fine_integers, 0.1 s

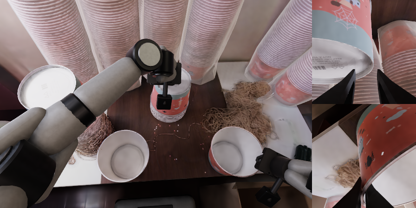R 293 -337 135, 36 -5 -93, 49 86 14, 4. L 575 -24 219, 47 10 -88, 1 99 12, 29. Camera 223 28 693, 46 -6 -88, -7 -100 4
29339,-33653,13506,7456,26717,633,424,57521,-2434,21946,573,26527,1503,2893

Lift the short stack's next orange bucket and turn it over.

29537,-33855,12935,7509,26734,611,190,57602,-2039,21249,449,26528,1571,3004
